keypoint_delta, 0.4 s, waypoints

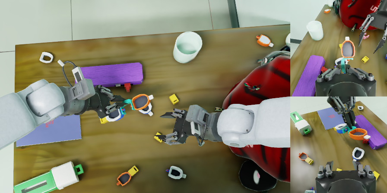R 44 1127 237, -61 77 17, 28 1 96, 59. L -61 1100 306, 62 76 19, 30 -1 -95, 11. Camera 1229, 0 96 28, 100 0 0

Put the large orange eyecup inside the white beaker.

R478401598557517428480515440 L500500500497500510504500489
